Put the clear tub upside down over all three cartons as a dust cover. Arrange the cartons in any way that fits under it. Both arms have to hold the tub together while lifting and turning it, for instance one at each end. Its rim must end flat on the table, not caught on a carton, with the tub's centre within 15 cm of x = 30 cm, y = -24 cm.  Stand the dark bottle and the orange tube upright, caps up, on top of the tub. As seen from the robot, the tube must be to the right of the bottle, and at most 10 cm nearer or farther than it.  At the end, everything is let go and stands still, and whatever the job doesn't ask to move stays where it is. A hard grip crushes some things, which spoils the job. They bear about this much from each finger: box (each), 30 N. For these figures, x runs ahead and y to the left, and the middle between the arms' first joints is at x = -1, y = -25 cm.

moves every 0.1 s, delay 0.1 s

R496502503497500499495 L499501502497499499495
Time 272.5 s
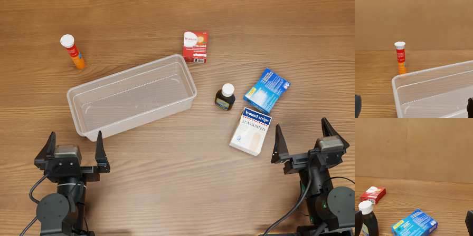C570 R566677311487501599599497513098 L446684308497511599600502503097

R492504506494499499495 L498502503494499499495
R485507512487499497492 L496502507488498497493
R482503516484500496494 L495493509486497496495
R479500520482500496492 L494487512484496495492
R480500523481502496494 L492487513483495495494
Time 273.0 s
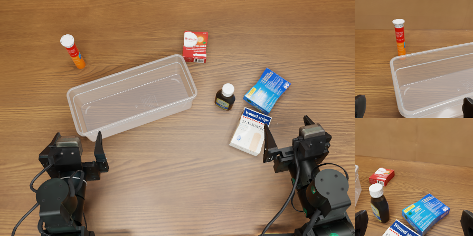C570 R558684315480525595598496521086 L445691309496534594600499504086

R479501524481502497491 L491488515483494495493
R477503524480502497494 L491488516483494495495
R476504524480501497492 L490487517483494495493
R474503524480501497494 L490487517483494495495
R472501525481500498491 L490486518484494495492
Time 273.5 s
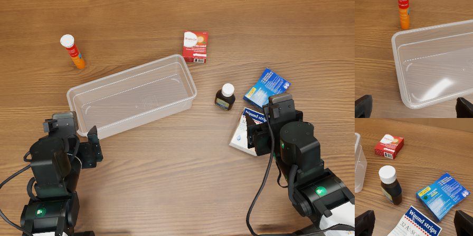C570 R547690323482558579597495526073 L443694313495566575599496511075

R471502525481500498494 L490488519484494495494
R470501525482499499494 L489487520484494496493
R469502524482498499500 L490488521484494496495
R473501519486498501500 L490489521484494496493
R477499516490499502500 L489491521484493496495
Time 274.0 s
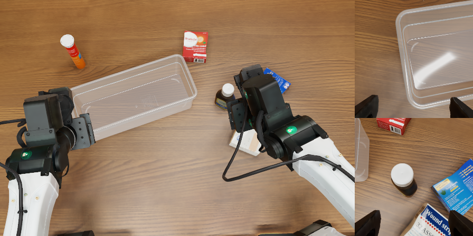C570 R538694332486581557596496529065 L440696316496588548598494518064

R484497509495500502500 L489492522483493496492
R489497506498500502500 L489493522483493496494
R493497503 L489493523483493496492
R494497503 L489494523483494496495
R494497503 L490495523484494496493
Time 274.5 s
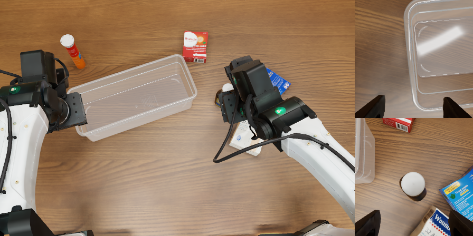C570 R535695333485583554596498529065 L437696321500599515596496526052

R494497503 L491497521486494496495
R496498502 L493497519490495497500
R497499501 L493497517492496498500
L494497515492496498500
L494498515491496497500
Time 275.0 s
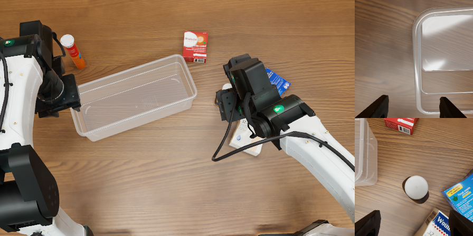C570 R534694334484583554596499529065 L435697325503600493595500531048

L495499514494496498500
L496499514496496498500
L497498512495496498500
L497498511497497498500
L497499509500497499500
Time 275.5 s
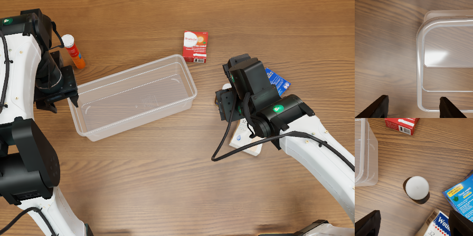C570 R534694334484583554596499529065 L434697327505598482595501533048

L498498507502497499500
L499497506502498499500
L499497506
L499497506
L499498505
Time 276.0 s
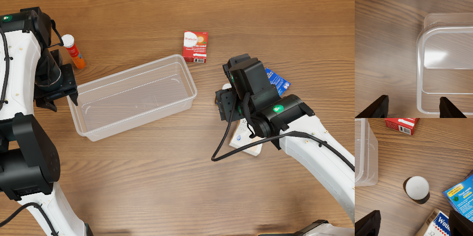C570 R534694334484583554596499529065 L433697329506598482594501534048

L500500502
L500501501
hold
hold
hold
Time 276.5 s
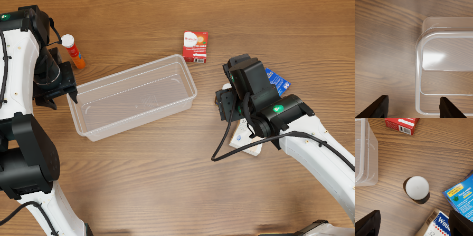C570 R534694334484583554596499529065 L433697329506598482594500535048

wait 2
R500504504 L501504501
R500508507 L501508503
R500515512 L502517504
R499518515 L503523504
R500518512 L504523500
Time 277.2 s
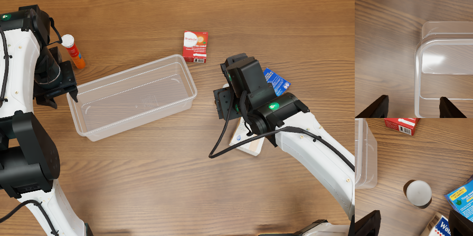C570 R532697337484583554596500529065 L433699332506599484594500535048

R503517509 L504523496497500500500
R504515508 L504521496
R505514507 L503519495
R506514506 L503517495
R506513505 L503516495
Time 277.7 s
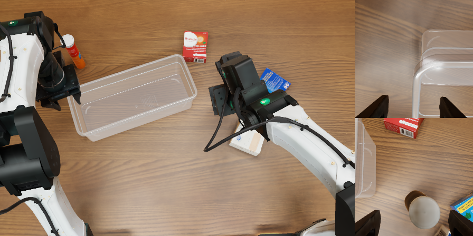C570 R530702340484583554596500529065 L433705332506598484593500536048

R506512505 L503516495
R506512505 L503516495
R506512505 L503515495
R507509504500500500492 L502512495
R507507502500500500492 L502509494
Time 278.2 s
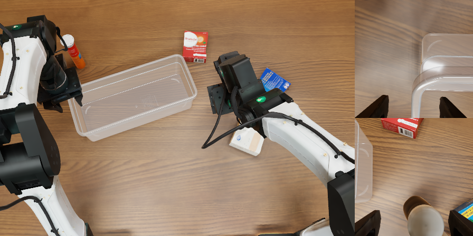C570 R530705342484583554596500529062 L433708332506598483593500536048

R507505501500500499495 L502508495
R507506500 L503508495
R507506500 L503507496
R507506499 L503507495
R506506499499500499489 L502505496499501500488
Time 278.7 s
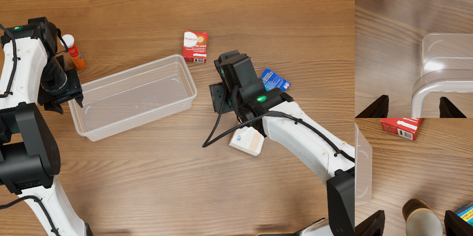C570 R530705343483582554596500529057 L433710331507598482593500536048

R505507497499500499489 L501503498499501500488
R504506497499500499495 L501501499500501500494
R502504497
hold
hold
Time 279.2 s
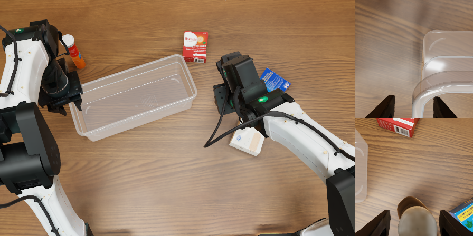C570 R532706343484583554596499529047 L434711330507598482593500536036

R500500499500500500491 L500499501500501500490
R500500500500500500491 L500499501500500500490
R500500500500500500495 L500499501500500500495
hold
hold
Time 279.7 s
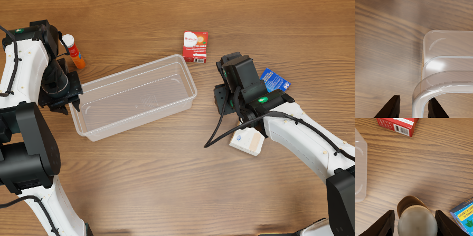C570 R532706342484583554596499529039 L434711330507598482593500536027

hold
R500499500500500501477 L500499502501500501473
R500499500500500501477 L500499502501500501473
R500499500500500500487 L500499501500500500492
R500499500500500500487 L498499501500500501492
R500499500500500500487 L498499501500500501492
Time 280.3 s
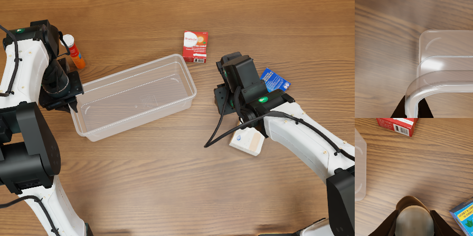C570 R532706342484583554596499529029 L434710330508598482593499536009

L498499502
L498499502
L498500501
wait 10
R500493501 L499500500
R500486501 L500500500
R498472503501502500490
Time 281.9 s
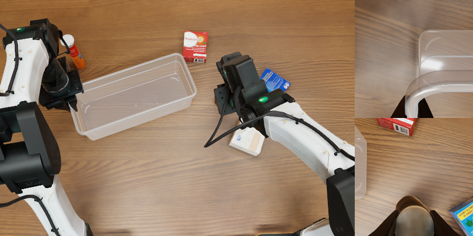C570 R532706342485584552596499529029 L434710331508598482594499535009

R496457507502504501490
R493454511505505503490
R493449526509507504490 L500500499500501501492
R499453535508510503490
R500463531507509502490 L500500498500502501492
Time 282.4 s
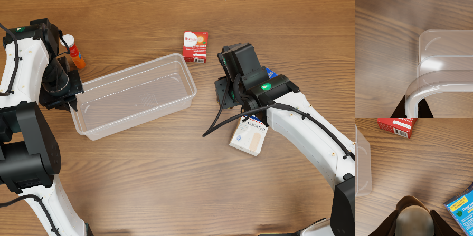C570 R531695344487585550597500526029 L434710331508598482594499535009

R506482536505508501490 L501500497500504501492
R513497539502507500490 L501500496500505501492
R517502546501506500490 L501500495500507501492
R512499535502504500490 L501500494500507501492
R509496534503501500490 L501500492500509501492
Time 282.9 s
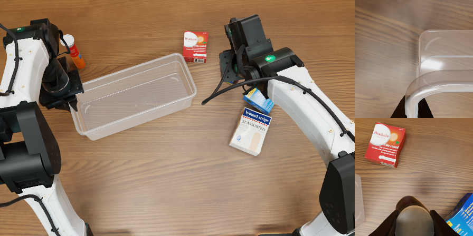C570 R536693357491584553598500517029 L434710331508598482594499535009

R507496538503500500490 L501500491500511501492
R511497546 L502499489499513501492
R510500536 L501499489499513501492
R511500534502501500490 L501499489500513501492
R511499537502502501490 L500499488500513501492
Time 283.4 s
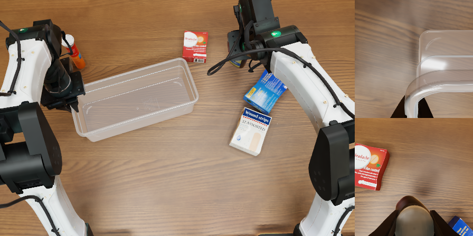C570 R542695371493584553599499515029 L435711330507598482596499529009

R515499544503503501490 L500499487499514501492
R513500534502503501490 L500499489499513501492
R515503531502504500490 L500499489500514501492
R517504533502505500490 L500499488500515501492
R518505535503505500490 L500499487499515501492
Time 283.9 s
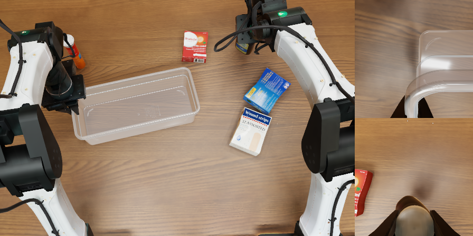C570 R548697384495584554600500509029 L436711328505598481598499521009

R517513527502505500490 L500499487499516500492
R511517519501504500490 L500499487500516500492
R505514515502502500490 L500499487500515500492
R502510514504502500490 L501499487499515501492
R501507511504502500490 L501499488499515501492
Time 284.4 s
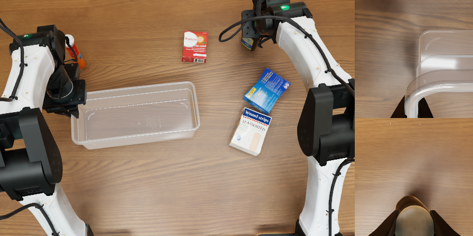C570 R552704390497584553600500505029 L436711326503598481599499510009

R502510507 L501499488500515500492
R503512503 L500499489500512500492
R503515501 L500499488499514500492
R503516501 L501499488500516500492
R503514501 L501499486500518500492
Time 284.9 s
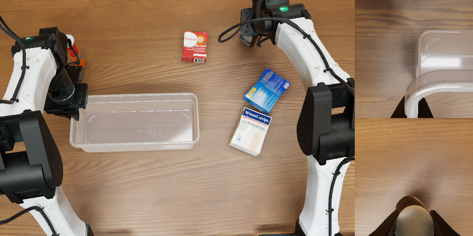C570 R552704392497583556600500505029 L436711325501598481600499500009

R503513501 L502499485499519500492
R503511501 L501499487500518500492
R503510502 L501499487500517500492
R503510502 L501499488500515500492
R503510502 L501498490500513500492
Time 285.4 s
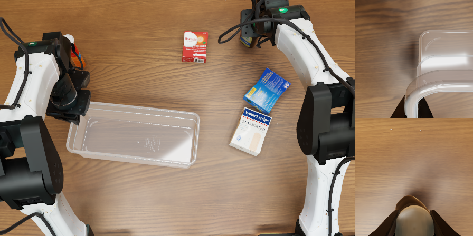C570 R552705392497583556600500505029 L436711322499598481599499486009

R503509500 L501498492500511500492
R503505500 L500499493500509500492
R503504500 L500499493500508500492
R502504499 L500498493500507500492
R502504499 L500498493500506500492
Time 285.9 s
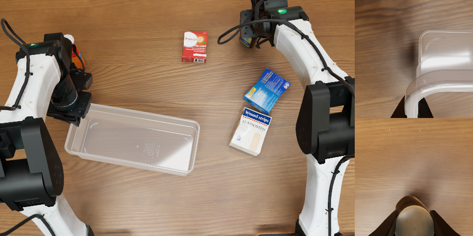C570 R552706392497583556600500505029 L436711321498598481598499481009

R502504499 L500499495500505500492
R502504499 L500499497500503500492
R501504499 L500499498
R501504499
R501504499
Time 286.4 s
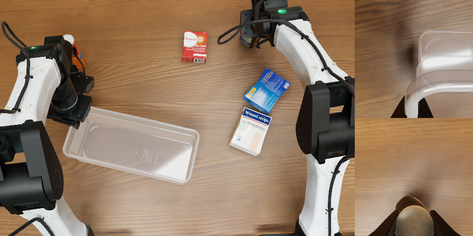C570 R552706392498583556600500504029 L436711320497598481597499477009

R501504499
R501503499
R501503499
R501503499
R501503499
R501503499
R501503499499500500536
R501503499499500500536
R500500500500499500523
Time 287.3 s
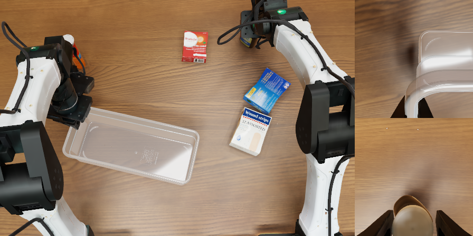C570 R554710391500584554600499503063 L436711320497598481597499477009

R496488502502498502500
R495482504504498502500
R495482504504498502500
R495480501503498502500
R495477499503498502500
R496468493504499502500
R496460489504499502500
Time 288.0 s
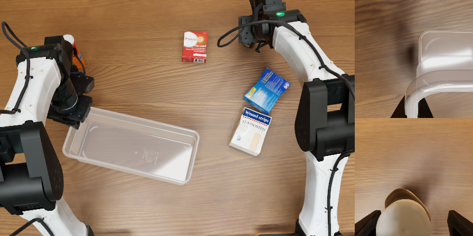C570 R554711390500585553600498503064 L436711320497598481597499477009

R497453481504499502505
R496452477503500502505
R496461468499504503511
R495470462497508503509
R498487459493515505508
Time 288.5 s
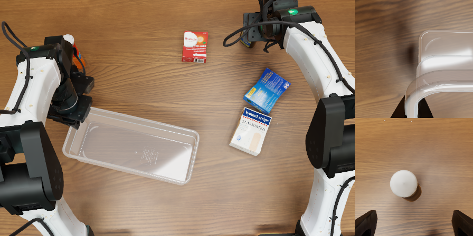C570 R556697380501586551600499500076 L436711320497598481597499477009

R499499459491519505505
R503511464489522505507
R507517467489523505505
R509518470489524505507
R510519470489524505505
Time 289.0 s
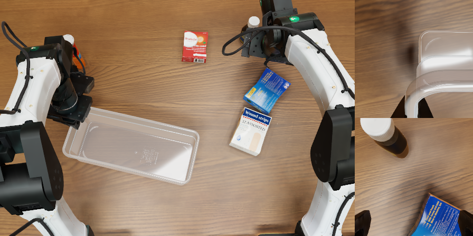C570 R558702364506594533597502476086 L436711320497598481597499477009

R507517472490524505508
R506517474491522504506
R505513480493519503500
R504512482494517503504
R504511484495515502504
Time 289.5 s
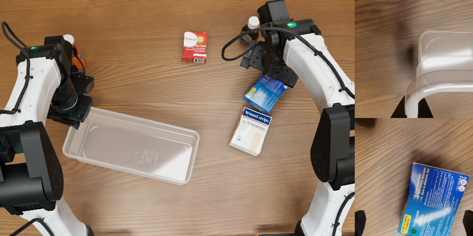C570 R559708355508598520589502454094 L436711320497598481597499477009

R503511484494513502500
R502509486495511502500
R502508489496510502500
R501508490496508502500
R501508490496507502500
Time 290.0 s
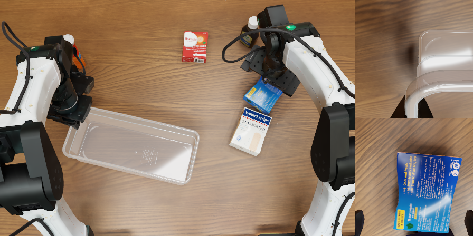C570 R560710351509598515582501443096 L436711320497598481597499477009

R501509489496507502500
R501510488495508502500
R501508490496506501500
R500506493497504501500
R500506494497503501500
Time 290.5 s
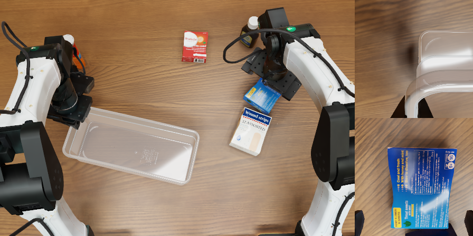C570 R560712349509599512579501439096 L436711320497598481597499477009

R500505495498502501500
R500505495498502501500
R500505495498502501500
R500504497
R500503498
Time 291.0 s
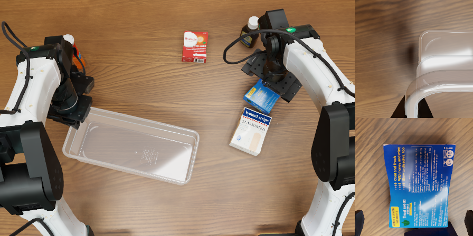C570 R560713348508599511578500437096 L436711320497598481597499477009

R500502499
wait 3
R502504500
R503508500499499499500
R505516500
R505522503
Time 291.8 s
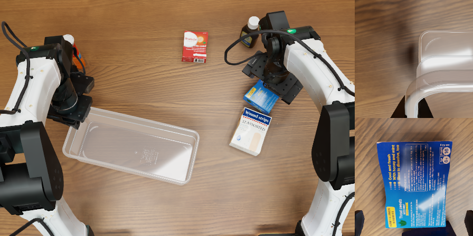C570 R561714347508599509577500436096 L436711320497598481597499477009

R505526503
R504524502
R503518502500497499500
R502515502500497499500
R502513502500497499500
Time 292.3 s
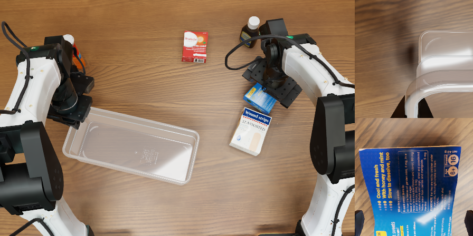C570 R562722348508599509577499436096 L436711320497598481597499477009

R501513502500497499500
R501512502500497499500
R501510503
R502510503
R502511503
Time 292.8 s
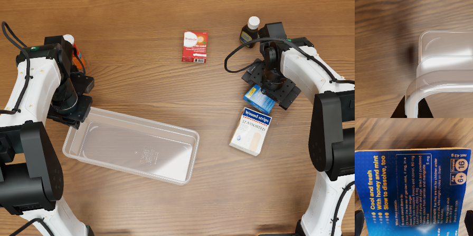C570 R563726348508599509577499436096 L436711320497598481597499477009

R502509502
R501507501500497499495
R501504501500497499495
R501503502500498499494
R501503502500498499494
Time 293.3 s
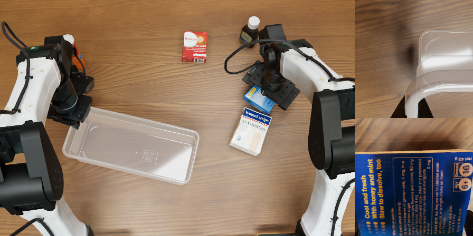C570 R563727348508599509577499436091 L436711320497598481597499477009

R501503502500498499494
R500502502501498500494
R500501503501498500494
R501500501500499500494
R501500500500500500494
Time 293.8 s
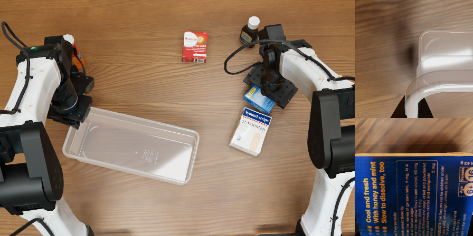C570 R563728349508599509578499438080 L436711320497598481597499477009

R500500500500500500494
R500500500500500500494
R500500500500500500494
R500500500500500500494
R500500500500500500494
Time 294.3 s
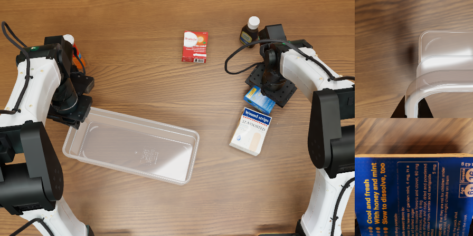C570 R563728349508599509578499438073 L436711320497598481597499477009

R500500500500500500495
R500500500500500500507
hold
hold
hold
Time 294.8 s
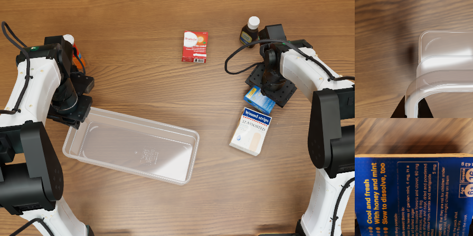C570 R563728349508599509578499438073 L436711320497598481597499477009

hold
R501495503
R503490506
R507478515500502500500
R510465526502503500500
R505458535505508500500
R499456537505513500500
R481469526504518500500
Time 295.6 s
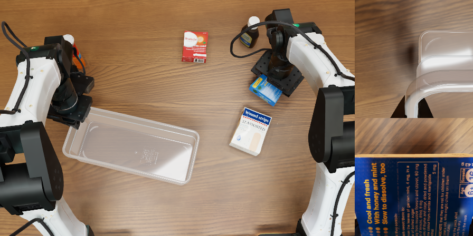C570 R566718355509599505575497434073 L436711320497598481597499477009

R467482517505523500500
R468491508504519499500
R462495504503519499500
R461495502503520499500
R459496502504521499500
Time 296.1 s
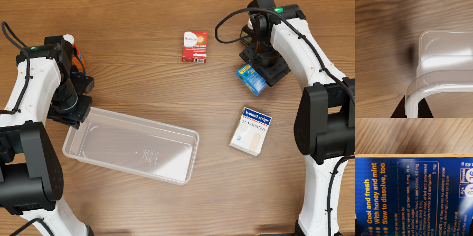C570 R555716357510599503559497419073 L436711320497598481597499477009

R455497499504521499500
R455497496504522499500
R459497496504522499500
R462500496504521499500
R466503496505520499500
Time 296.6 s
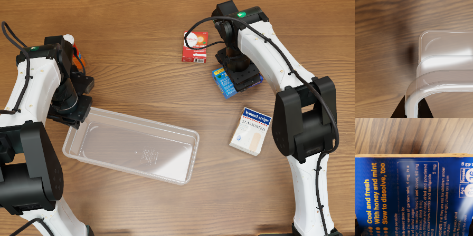C570 R538718354512599501540496409073 L436711320497598481597499477009

R472503497504517499500
R480506499504513499500
R487508502504509499500
R492509502503507499500
R493508500502505499500
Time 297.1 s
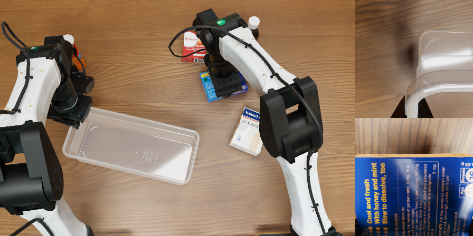C570 R531722353512599501527498404073 L436711320497598481597499477009

R495509498501503498500
R495510497
R496510497
R496510497
R496507497
